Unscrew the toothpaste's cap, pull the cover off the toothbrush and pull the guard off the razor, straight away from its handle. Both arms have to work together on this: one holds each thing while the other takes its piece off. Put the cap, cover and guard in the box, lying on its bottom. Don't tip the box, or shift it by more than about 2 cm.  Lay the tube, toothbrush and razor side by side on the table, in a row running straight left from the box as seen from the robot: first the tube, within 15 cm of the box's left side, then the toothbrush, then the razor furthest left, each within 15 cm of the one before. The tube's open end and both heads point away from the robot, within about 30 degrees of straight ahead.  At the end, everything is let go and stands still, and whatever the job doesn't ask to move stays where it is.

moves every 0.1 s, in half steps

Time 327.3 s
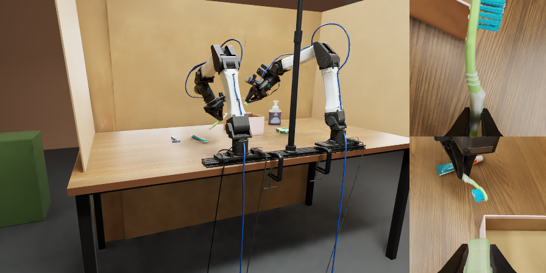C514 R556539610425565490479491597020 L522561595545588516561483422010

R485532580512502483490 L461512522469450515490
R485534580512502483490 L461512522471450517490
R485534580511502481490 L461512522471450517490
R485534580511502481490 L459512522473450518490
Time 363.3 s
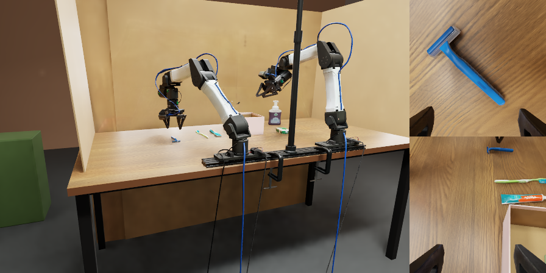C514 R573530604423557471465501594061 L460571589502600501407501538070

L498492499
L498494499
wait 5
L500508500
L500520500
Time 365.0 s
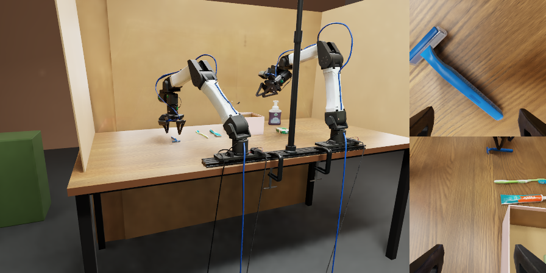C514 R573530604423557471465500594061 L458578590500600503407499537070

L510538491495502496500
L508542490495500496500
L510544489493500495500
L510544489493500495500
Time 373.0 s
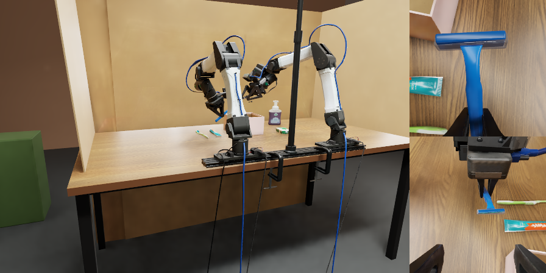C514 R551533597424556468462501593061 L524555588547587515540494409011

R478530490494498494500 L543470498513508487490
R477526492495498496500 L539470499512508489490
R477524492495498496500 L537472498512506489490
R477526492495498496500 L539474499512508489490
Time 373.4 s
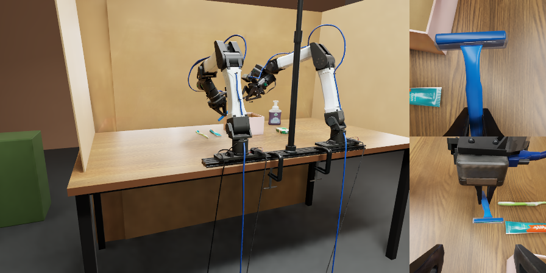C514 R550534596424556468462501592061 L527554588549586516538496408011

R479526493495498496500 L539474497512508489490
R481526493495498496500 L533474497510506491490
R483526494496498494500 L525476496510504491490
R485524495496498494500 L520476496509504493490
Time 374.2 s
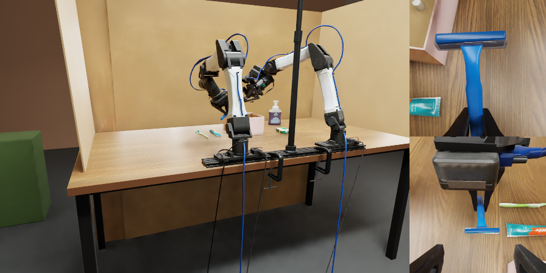C514 R548536596425557467461502592061 L531552588552584518536498407011

R495516496 L511488499504502495490
R498506499 L507496498
R501504498
R503504499
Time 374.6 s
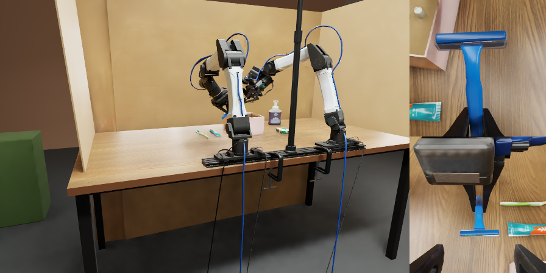C514 R547537596425557467461503592061 L532551588554582519536499407011

R503504499
R501504498
R501504498
R501504498
R503504499
R503504499
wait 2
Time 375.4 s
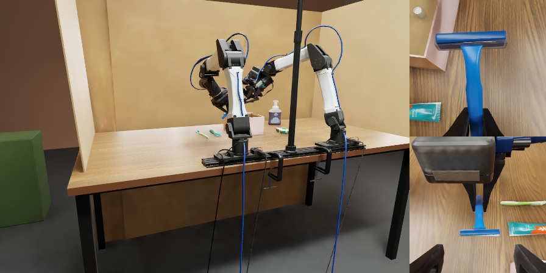C514 R547537596425558467461503592061 L532551588554582519535499407011

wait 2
R492508497501498504500
R484518497503496510500
R476524490502496507500
R470526481
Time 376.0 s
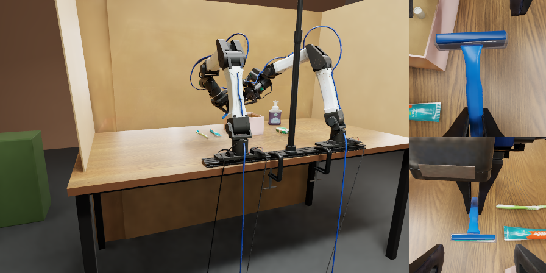C514 R544540596423556468460498592061 L532551588554582519535499407011

R473522480
R480518485
R489512494
R494508498
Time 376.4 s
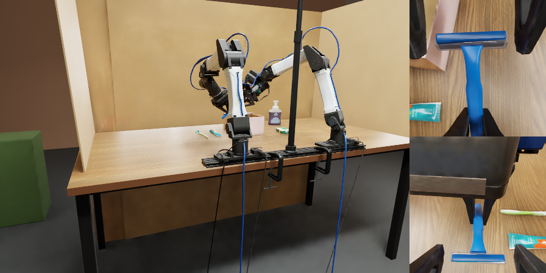C514 R541542593424555466459499591061 L532551588554582519535499407011

R497504501
hold
R498502499500500500495
R498502499500500500495
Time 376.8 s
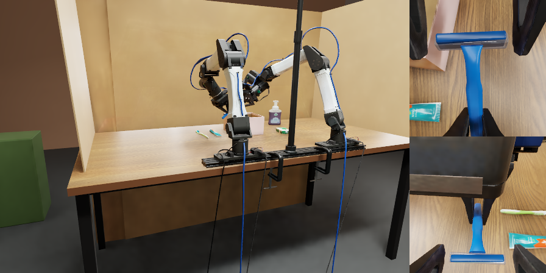C514 R541542593423555466459500591058 L532551588554582519535499407011

R498502499500500500493
R500504500500500500493
R500502500500500500493
R500502500500500500493
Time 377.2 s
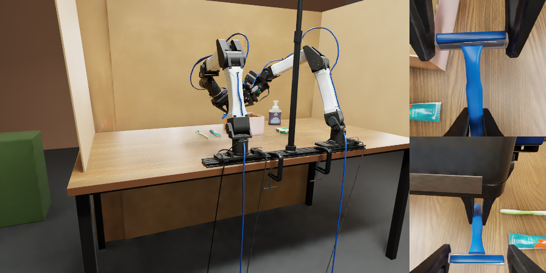C514 R541543593423555466459500591048 L532551588554582519535499407011

R500500500500500500493
R500500500500500500493
R500500500500500500493
R501500503500502500493
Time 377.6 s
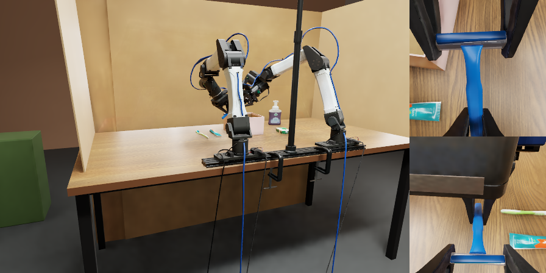C514 R541543593424555466459500591042 L532551588553582519535499407011

R502500501500502500495
R502500501500500500495
R505488510501504503507 L480516491493498508490
R508478520503506503500 L465530484488496517490
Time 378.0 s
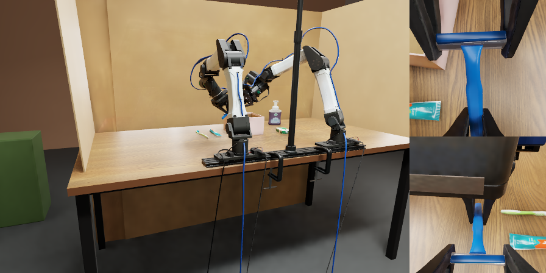C514 R541543593423555466459500591042 L532551588553583519535499407011

R509472524504506506500 L454540480484496522490
R506472519504504506500 L458540481484496522490
R509466524506506506500 L449548476481496525490
R509462529506508506500 L440554473479494531490
R510458531507508509500 L435558469476494532490
R512456534507508509500 L429564467476494534490
R514454534507508509500 L425566466472494537490
R513452536507508509500 L422570462472492539490
R514448539509510510500 L418572461471492541490
R513446541509510511500 L413576459469492542490
R513444543509510511500 L411578457468492544490
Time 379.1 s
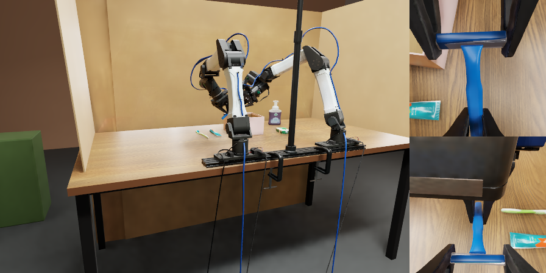C514 R541543593424555466460500592042 L532552588552583519535499406011

R513444543509510511500 L411576459469492542490
R513444543509510511500 L411576459469492542490
R513444543509510511500 L411576457469492542490
R513444543509510511500 L411576459469492542490
R513442543509510511500 L411576459469492542490
R513444543509510511500 L411576457469492542490
R513444543509510511500 L411576459469492542490
R513444543509510511500 L411576457469492542490
R513444543509510511500 L411576457469492542490
R513444543509510511500 L411576457469492542490
R513442543509510511500 L411576457469492542490
R513444543509510511500 L411576457469492542490
R513442543511510512500 L411576457469492542490
R513444543509510511500 L411576459469492542490
R513444543509510511500 L411576457469492542490
R513444543509510511500 L411576457469492542490
R513442543509510511500 L411576457469492542490
R513442543509510511500 L411576457469492542490
R513444543509510511500 L411576459469492542490
R513442543511510512500 L411576459469492542490
R513442543511510512500 L411576459469492542490
R513444543509510511500 L411576457469492542490
R513444543509510511500 L411576457469492542490
R513442543511510512500 L411576459469492542490
R513442543509510511500 L411576459469492542490
R513444543509510511500 L411576459469492542490
R513442543511510512500 L411576457469492542490
R513442543509510511500 L411576457469492542490
R513444543509510511500 L411576459469492542490
R513442543511510512500 L411576457469492542490
R513442543511510512500 L411576457469492542490
R513444543509510511500 L411576459469492542490
R513444541509510511500 L411576459469492542490
R500500500500500500500 L500500500500500500490
hold
L496502499
R501498504 L492504497
R506488515501504503500 L474520489492496512490
R508480520503504503500 L460532482487496519490
R509474524504506506500 L449542476483494524490
R509474524504506506500 L449542476483494524490
R509470529506506506500 L440548473480494527490
R510466531506508506500 L433554468476492532490
R511462536507508509500 L427560466476492534490
R512460538507508509500 L423564465473492535490
R514458539507510509500 L418566461472490539490
R513454541507510509500 L414570460471490541490
R515452543509510510500 L411574459469490542490
R514450545509510510500 L406576455468490544490
R516450546509510510500 L404578454465490545490
R514450545509510510500 L406578455466490543490
R514450545509510510500 L406578455468490544490
R514450545509510510500 L406578455468490544490
R514450545509510511500 L406576455466490543490
R514448545509510511500 L406576455468490544490
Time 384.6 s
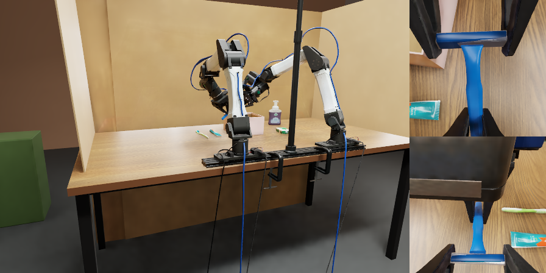C514 R541544593424556466460501592042 L531552588552583519535499407011

R514448545509510511500 L405576457468490544490
R514448545509510511500 L406576455468490544490
R514448545509510511500 L406574455468490544490
R514448545509510511500 L406574455466490543490
R514448545509510511500 L406574455468490544490
R514448545509510511500 L405574457468490544490
R514448545509510511500 L406574455468490544490
R514448545511510512500 L406574455468490544490
R514448545509510511500 L406574455468490544490
R514448545509510511500 L406574455468490544490
R514448545511510512500 L406574455468490544490
R514448545511510512500 L406574455468490544490
R514448545509510511500 L406574455468490544490
R514448545509510511500 L406574455468490544490
R514448545509510511500 L405574457468490544490
R514448545509510511500 L406574455468490544490
R514448545509510511500 L406574455468490544490
R514448545511510512500 L406574455468490544490
R514448545509510511500 L406574455468490544490
R516448546509510511500 L406574455468490544490
R514448545511510512500 L406574455468490544490
R514448545511510512500 L406574455468490544490
R514448545509510511500 L406574455468490544490
R514448545509510511500 L406574455468490544490
R514448545509510511500 L406574455468490544490
R514448545511510512500 L406574455468490544490
R514448545509510511500 L406574455468490544490
R514448545509510511500 L406574455468490544490
R514448545509510511500 L405574457468490544490
R514448545511510512500 L406574455468490544490
R500500500500500500500 L500500500500500500490
hold
L496502499
L492504497
L492504497
L494504498
L494504498
L494504498
L494504498
L494504498
L494504498
L496504499
L496502499
L496504499
L496502499
L496502499
L496502499
L496502499
L496502499
L496502499
L496502499
L496502499
R504486512503502503500 L474522489492496512490
R507476522504506506500 L455536478485494520490
R509474524504506506500 L449542476481494523490
R510466531506508506500 L436554470477492530490
R513460536508508507500 L426562464473492535490
R513456541507510509500 L417568459472490539490
R515452543509510510500 L411574457469490542490
R516450546509510510500 L406578453466490543490
R516448546509510510500 L404580452465490545490
R516448546509510510500 L404580452465490545490
R516448546509510511500 L406580453466490543490
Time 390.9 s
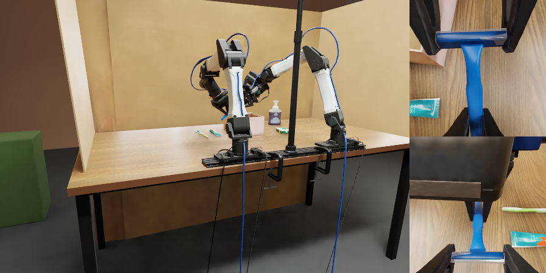C514 R541544593424556466460501592042 L531553588551584518536499407011

R513448547511510512500 L406578455466490543490
R514446545511510512500 L408578455466490543490
R510446537511508512500 L428564463472492531490
R489458494507496509500 L486526491489500509490
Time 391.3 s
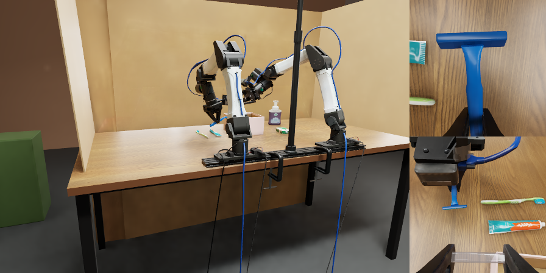C514 R546538604419554476469496595042 L516563581528596506541493409011

R481480474502492505500 L511506506
R486500474500492500500 L518500510503500491490
R492506480 L519496511504500489490
R497504490 L518494510504500489490
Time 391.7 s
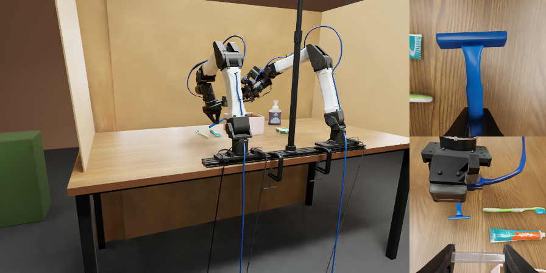C514 R544536601419553474466494594042 L516564580528596505541492409011

R499504496 L516496510505500491490
R501504498 L510496508504500495490
L504496506
L501498503
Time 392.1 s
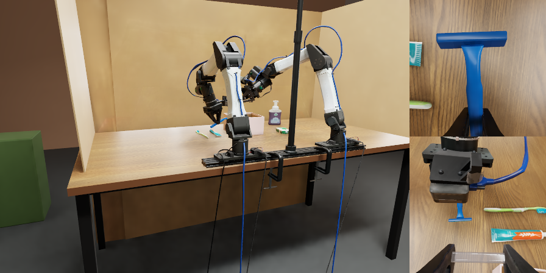C514 R544537600420553474466495594042 L517564581531595506541492409011

hold
hold
R499502502 L498500499
hold
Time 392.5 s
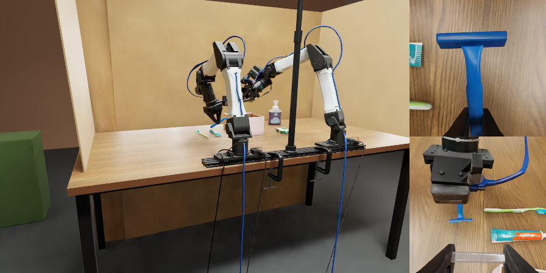C514 R544536600420553473465494594042 L518563581532595506541492409011

R499504502 L496500499499500502490
R499506502
R501506503 L494502498
R501506503500502500500 L494502498499498504490
R501504504 L494504498
R501504504 L492504497
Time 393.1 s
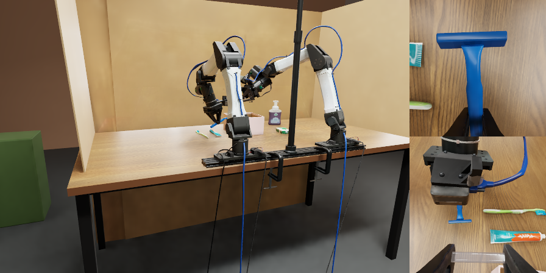C514 R543536601419553474465494594042 L517563581532595506542492409011

R503504503 L491506495496498505490
R502502505 L491506495496500505490
R502502505 L489508494495500507490
R502502507 L487510494495500507490
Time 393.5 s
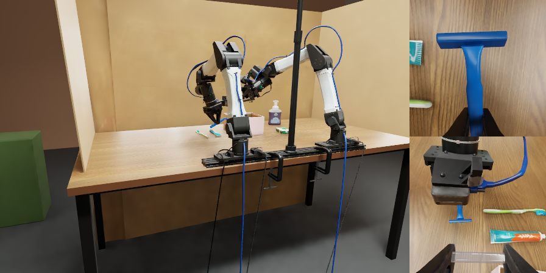C514 R543536601419553474465494594042 L517564581530595505542492410011

R502500507 L489508494496498505490
R502500505 L491508495
R502502505 L493508495
R502502505 L495508496
R501502503 L495508496
L495508496
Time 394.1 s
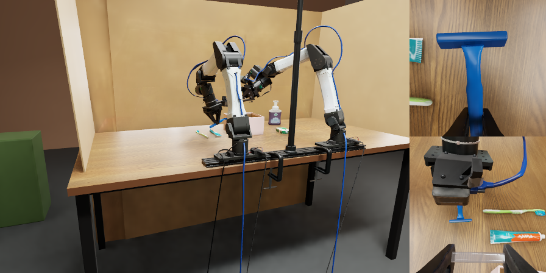C514 R543536601419553474465494594042 L516564581529595505542492410011

L496506494
L498506495
L499506496
L501504498
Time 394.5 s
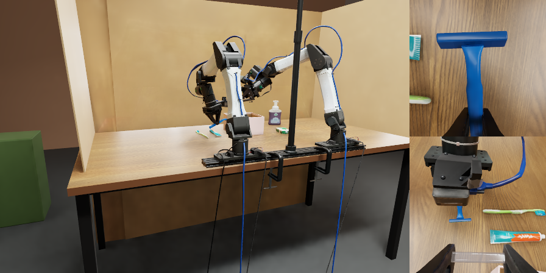C514 R543536601419553474465494594042 L516564580528596504542492410011

hold
hold
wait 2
R502508513501502496500 L492502506496492501490
R504514525503504491500 L483504511492482504490
